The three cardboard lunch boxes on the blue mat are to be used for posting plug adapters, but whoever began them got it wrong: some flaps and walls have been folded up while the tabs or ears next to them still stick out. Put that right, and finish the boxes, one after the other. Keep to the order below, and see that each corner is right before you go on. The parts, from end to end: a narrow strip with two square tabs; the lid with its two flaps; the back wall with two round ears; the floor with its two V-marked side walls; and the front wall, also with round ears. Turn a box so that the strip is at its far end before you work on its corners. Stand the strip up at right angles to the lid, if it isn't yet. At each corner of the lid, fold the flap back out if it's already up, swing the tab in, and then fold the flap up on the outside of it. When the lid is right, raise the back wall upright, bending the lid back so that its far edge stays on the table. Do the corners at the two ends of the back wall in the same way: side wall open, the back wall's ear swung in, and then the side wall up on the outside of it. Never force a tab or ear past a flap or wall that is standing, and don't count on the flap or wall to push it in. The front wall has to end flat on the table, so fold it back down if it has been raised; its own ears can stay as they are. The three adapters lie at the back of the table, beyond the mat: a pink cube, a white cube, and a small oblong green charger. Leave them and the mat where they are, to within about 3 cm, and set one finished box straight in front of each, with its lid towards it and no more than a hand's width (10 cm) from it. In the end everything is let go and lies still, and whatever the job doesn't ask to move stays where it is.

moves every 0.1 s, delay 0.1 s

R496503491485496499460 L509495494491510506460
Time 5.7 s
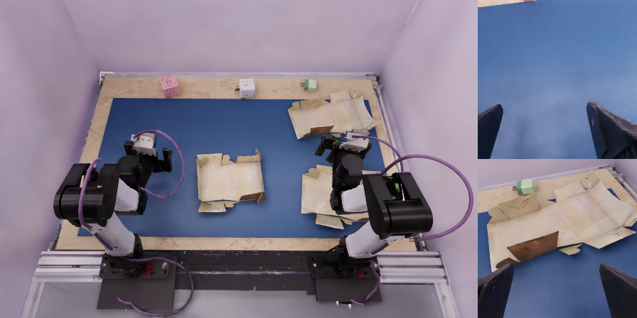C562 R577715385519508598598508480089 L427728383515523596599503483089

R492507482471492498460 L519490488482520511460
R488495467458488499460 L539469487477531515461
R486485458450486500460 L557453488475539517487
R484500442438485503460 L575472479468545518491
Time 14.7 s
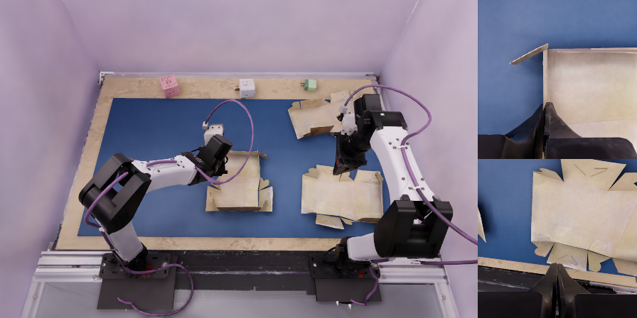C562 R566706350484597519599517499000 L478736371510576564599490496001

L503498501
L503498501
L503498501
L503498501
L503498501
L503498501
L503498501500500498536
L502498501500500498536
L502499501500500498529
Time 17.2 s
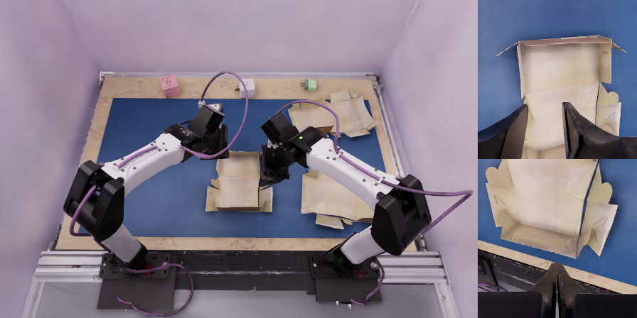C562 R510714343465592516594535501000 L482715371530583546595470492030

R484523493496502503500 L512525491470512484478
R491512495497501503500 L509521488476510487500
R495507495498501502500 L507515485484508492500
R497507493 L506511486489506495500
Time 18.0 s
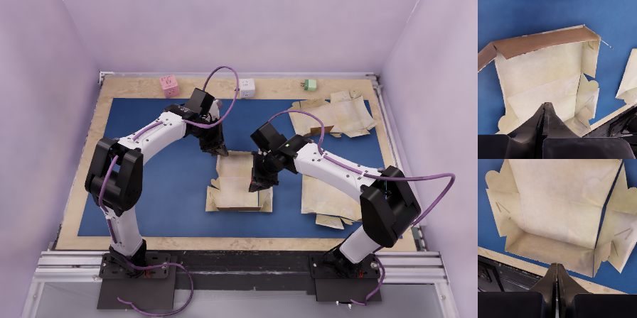C562 R505721342463592515593537498000 L486720373550585519587450495000

R500502497 L501510492494503501500
L500508493496502501500
L500504495
L501500498
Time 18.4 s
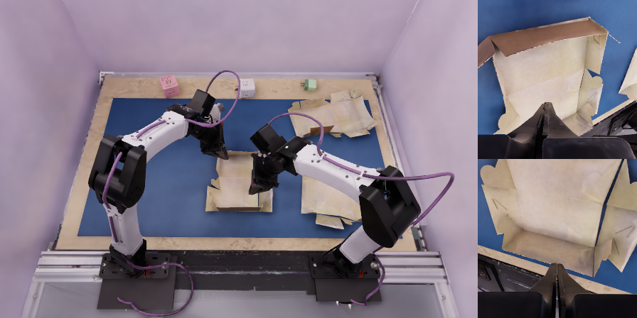C562 R504722341463592513593538497000 L486723371549586514587451496000

hold
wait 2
R490508499502501503500
R481517499504503505500
R480526492503504503500
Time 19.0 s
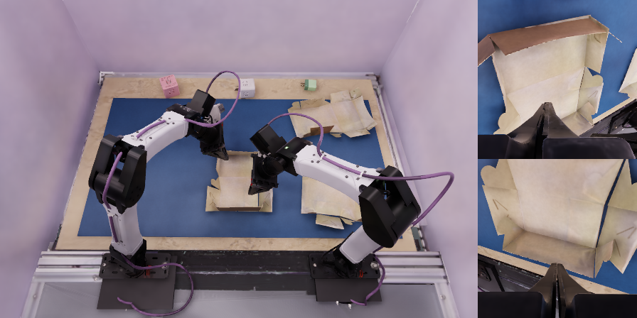C562 R504723340462592514592538497000 L486723371550586513587451496000

R482528488502504501500
R487522484501504499500
R490516481501504497500
R491511481502503497500
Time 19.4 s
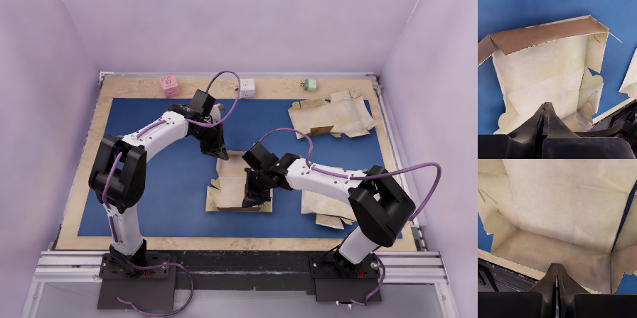C562 R499731333462592512592539497000 L486723371550586513587451496000

R491510481502501497500
R495513488502502498500
R498515495503502498500
R501517502503503498500
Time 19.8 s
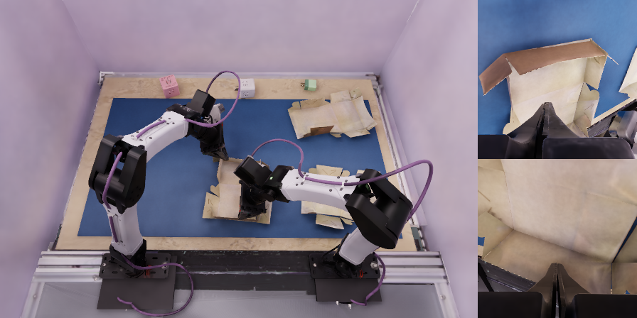C562 R496735325463592510593537498000 L486723371550586513587451496000

R502517504503503498500
R502515505502502498500
R502514504502502498500
R501509505502501498500
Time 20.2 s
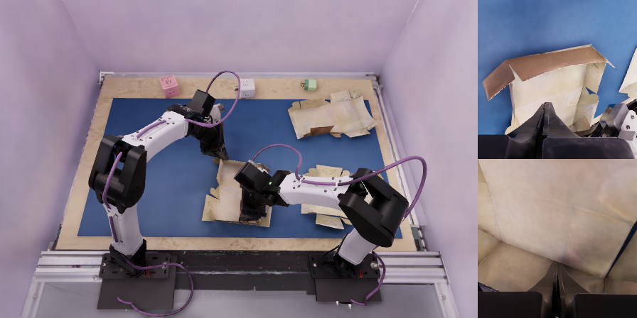C562 R497739324464593510593536497000 L486723371550586513587451496000

R501506504502501498500
R501503505502501498500
R501502505503501498500
R501502505503501498500
R501502505503501498500
R501502505502501499500
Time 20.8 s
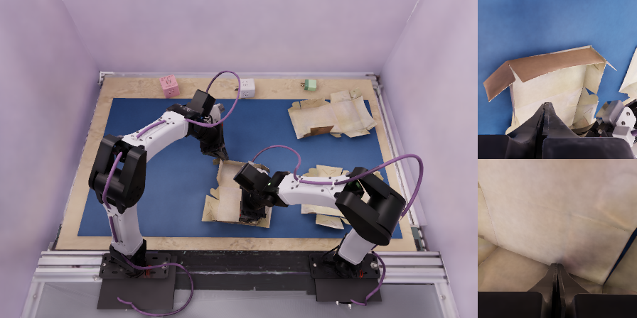C562 R497741324465593510593536497000 L486723371550586513587451496000

R501502504
R501502504
R501501504
R501501504 L500496488495505498500
R501501504 L501491476490509497500
R501501504 L503493466486513495500
R501501504 L506495461484515494500
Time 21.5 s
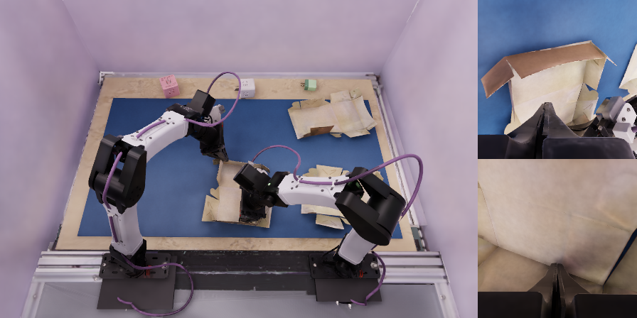C562 R497741324465593511593536497000 L486722369551586509586450495000

R501501504 L505501466485513495500
R501501504 L503506471487511496500
R501501504 L504514484492508496500
R501501504 L505518492496506496500
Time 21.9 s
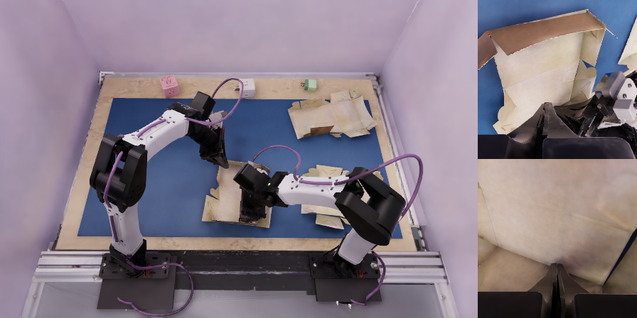C562 R497741324465593511593536497000 L486722362554584496584446492000

R501501504 L504528492496504497500
R501501504 L501538490495503499500
R501501504 L499537488494503500500
R501501504 L499531488494503500500
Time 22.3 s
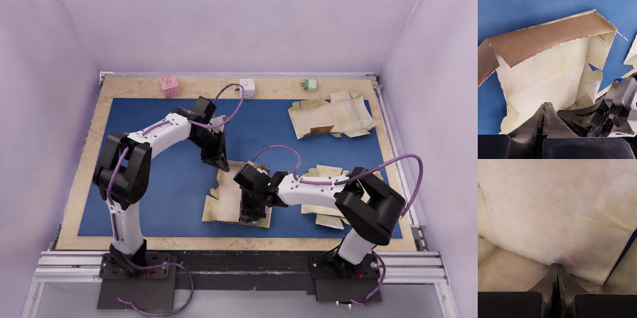C562 R497741324465593511593536497000 L487728362555583494583445492000

R501501504 L501519491496503499500
R501501504 L501511492497503498500
R501501504 L501508492497503498500
R501501504 L500508491496503499500
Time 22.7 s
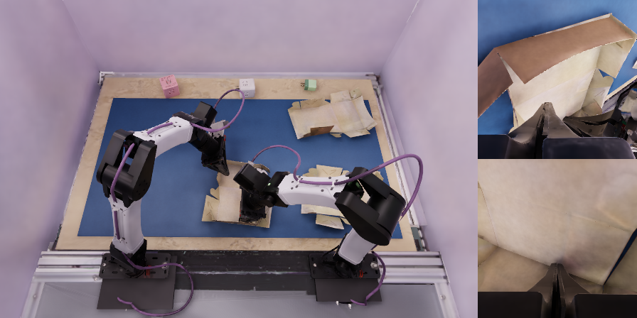C562 R497741324465593511593536497000 L486732361555584494583445492000

R501501504 L500508490495503499500
R501501504 L500508490495502499500
R501501504 L500507490495502499500
R501501504 L499505492496501500500
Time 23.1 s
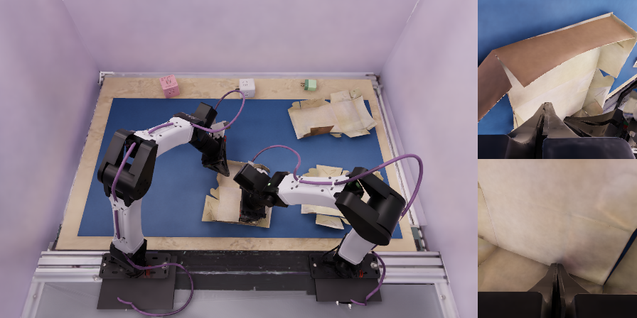C562 R497741324465593511593536497000 L487733360555583492583444492000

R501501504 L500502496
R501501504 L500500498
R501501504 L500500498
R501501504 L499500498
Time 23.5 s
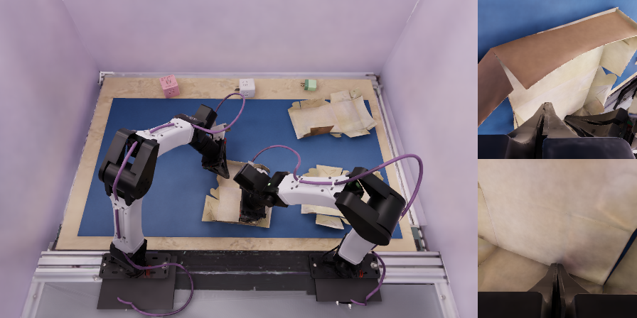C562 R497741324465593511593536497000 L487734359556582490582444492000

R501501504
R501501504
R501501504 L488501498499502501500
R501501504 L477501497498504502500
R501501504 L467502499498504503500
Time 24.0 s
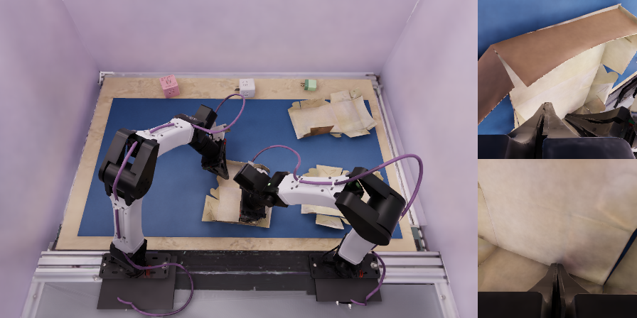C562 R497741324465593511593536497000 L486734358555583488582444491000

R501501504 L461503502499503503500
R501501504 L459502508
R501501504 L459502510502501502500
R501501504 L464499524507498496500
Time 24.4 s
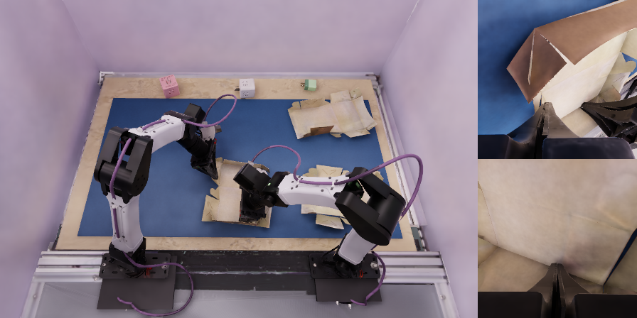C562 R497741324465593511593536497000 L476735359553584486583445490000

R502501503 L468496539513495491500
R502501503 L482492551515489489500
R502501503 L496490559517484488500
R502501503 L514492547515487493500
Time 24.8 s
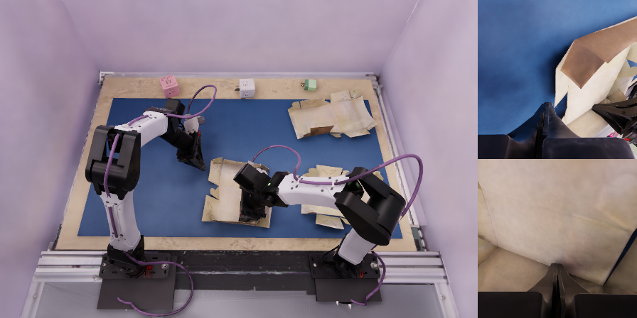C562 R497741324465593511593536497000 L466734369558581497581442492000

R502501503 L526495535512490498500
R502501503 L528500512506495503500
R502501503 L526505495501499507500
R502501503 L517505492498499507500
